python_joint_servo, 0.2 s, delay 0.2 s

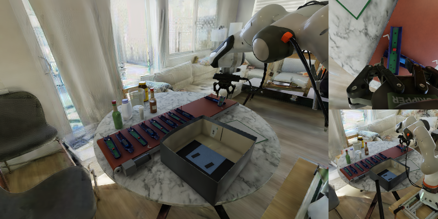R joints -9 50 -30 -76 27 120 20, 640 -374 98, 1 0 -100, 90 43 1, 59. Camera 118 510 510, 71 -53 -46, -60 -80 -3
arm.servo_j([-0.155, 0.877, -0.530, -1.333, 0.467, 2.096, 0.355])
arm.gripper.move(0.059)

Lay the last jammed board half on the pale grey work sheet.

arm.servo_j([-0.157, 0.907, -0.524, -1.337, 0.487, 2.127, 0.339])
